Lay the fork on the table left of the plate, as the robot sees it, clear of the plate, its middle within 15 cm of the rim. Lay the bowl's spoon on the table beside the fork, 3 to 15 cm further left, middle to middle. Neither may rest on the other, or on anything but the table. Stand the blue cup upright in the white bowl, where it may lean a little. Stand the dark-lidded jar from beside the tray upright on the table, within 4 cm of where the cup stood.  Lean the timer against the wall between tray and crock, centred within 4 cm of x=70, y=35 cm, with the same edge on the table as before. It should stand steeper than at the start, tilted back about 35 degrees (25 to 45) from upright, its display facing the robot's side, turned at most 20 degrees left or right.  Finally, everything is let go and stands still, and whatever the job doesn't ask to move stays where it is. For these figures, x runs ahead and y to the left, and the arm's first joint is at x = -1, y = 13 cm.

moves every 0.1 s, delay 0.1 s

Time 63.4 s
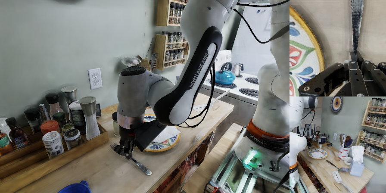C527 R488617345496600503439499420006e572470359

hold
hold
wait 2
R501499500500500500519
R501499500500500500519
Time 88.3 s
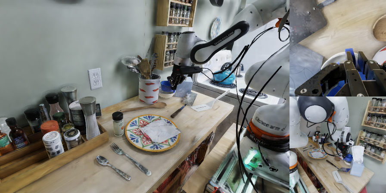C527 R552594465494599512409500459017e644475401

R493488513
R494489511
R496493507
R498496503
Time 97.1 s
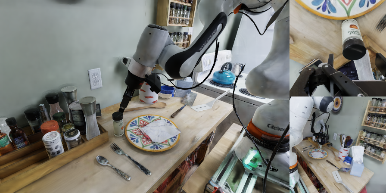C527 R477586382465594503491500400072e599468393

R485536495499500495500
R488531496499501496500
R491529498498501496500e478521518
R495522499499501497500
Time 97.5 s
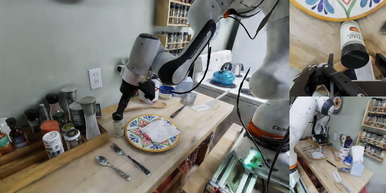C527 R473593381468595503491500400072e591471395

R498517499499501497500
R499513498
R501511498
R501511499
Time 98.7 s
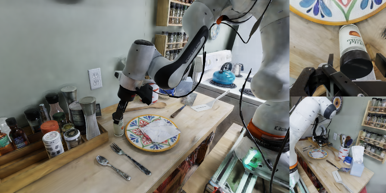C527 R472599381470596502490499400072e588476399

R501498500
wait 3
R501498500
R501498500
R501498501501500500460
R501498501501500500460
R501498500501500500460
R501499500500500500460
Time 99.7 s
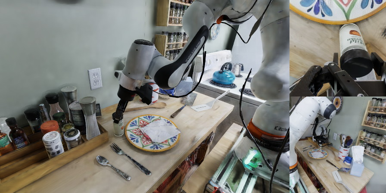C527 R472598381470595502490499400054e588475398

R502499500500500500460
R502500500500500500460
R502493499500500500460
R503487498
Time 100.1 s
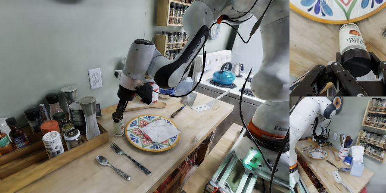C527 R472598381470595502491500400050e588475398

R507474493
R511463488
R518464476
R523470467
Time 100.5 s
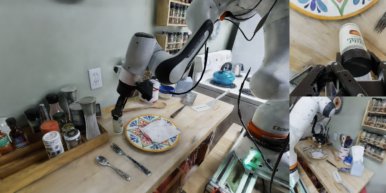C527 R472589376469595502489498401050e591471395

R518483452501497499490
R510491441501497499490
R495496433501496499490e483490464
R483496428500496500490e473496468
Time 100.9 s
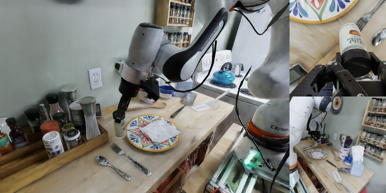C527 R477586359471596501494500400050e592467387

R472496426500496501490
R464494428500496502490
R460495429499496501490
R458497430499495501490
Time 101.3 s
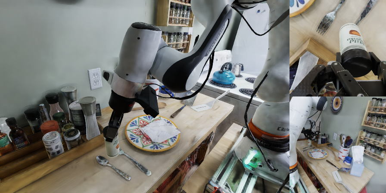C527 R472586338471596501499501400050e585467379

R457502429498494500490
R457508428497494499490
R459521433496495498490e441542492
R462533439496496498490e440546490
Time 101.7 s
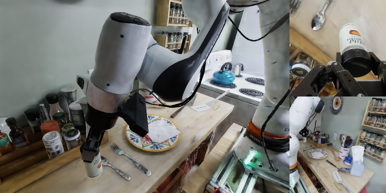C527 R463582316468595501505503400050e574471373

R469543455496497498490
R475549468497498497490
R481545481497499497490
R484539489498500498490
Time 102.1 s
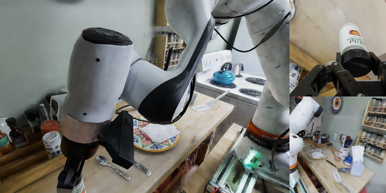C527 R457591301469595498508501400050e562480369

R487528494
R490520497
R492515498
R493513498
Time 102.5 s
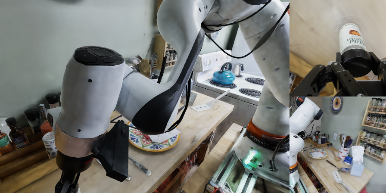C527 R455595300469595498508500400050e558484369

R494513499
R494513498
R495512498
R496510498
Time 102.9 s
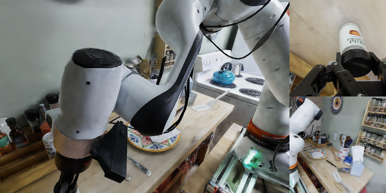C527 R454597300469595498508500400050e557485369

R498505499
R499501499
hold
R502501500
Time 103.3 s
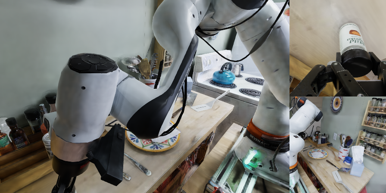C527 R453598300470595497507499400050e555487369

R503501501
R502501501
R502501501
R502501501
R502501501
R502501501
R502501501
R502501501500499499527
R502500501500499499527
R502500501500499499527
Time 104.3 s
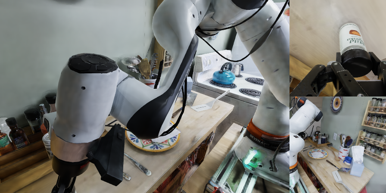C527 R453598300470595497508499400054e555487369

R502499500500500499519
R504489500500500500510
R507479500
R514463506499502500500
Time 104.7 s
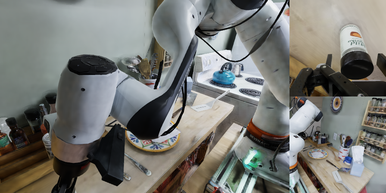C527 R453599300470595497508500400077e556486370

R521449514500504499500
R528451533500508499500
R534459549501512499500
R539471566501517499500
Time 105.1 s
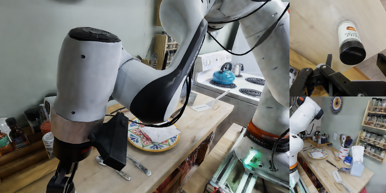C527 R457586303471596496503496400077e564479372

R543479576501521499500
R544483581500523499500e571450481
R544484582500525500500e573452467
R544484582500525501500
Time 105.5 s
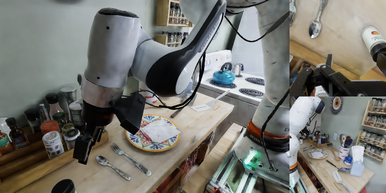C527 R465582322475597498485494401077e577470373

R539484571502521501500
R533490563505518502500
R530497569507519502500
R528498578509522502500
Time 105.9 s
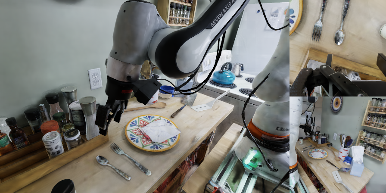C527 R476577339477597495465487407077e593460362

R520492589508524504500
R513487592506524505500
R504492591503523505500
R496499587501522505500
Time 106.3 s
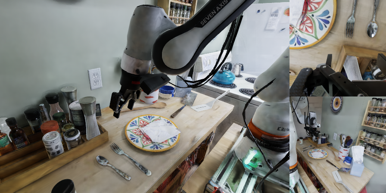C527 R482576363478597505446491417077e599458347

R485507581499520505500
R483508558498515505500
R471511550495514506500
R471506530494510506500
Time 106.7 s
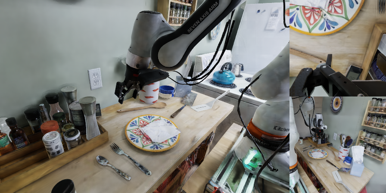C527 R482578389477597513431493428077e596459359

R460509539495511507500
R453514550494513507500
R442521557494515506500
R434529557493516505500
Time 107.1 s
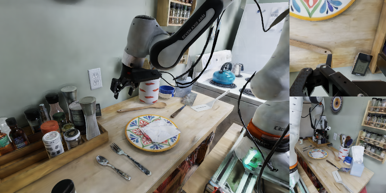C527 R474580401473595514425489434077e592463376

R425536547493517502500
R417539537492518500500
R416538523492518499500
R418536515493517499500e433570519
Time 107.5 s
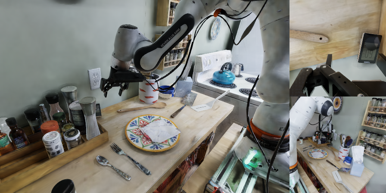C527 R457589415474596513417484447077e580476393

R433528510495514499500e445558509
R448521509497511500500
R466511508498508500500
R479503509499506501500
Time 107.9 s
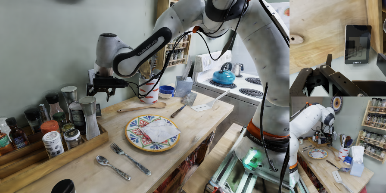C527 R441597416477597510411484457077e566491397

R488499509499505501500
R493498507500504501500
R495498505500503500500
R495498504500503500500
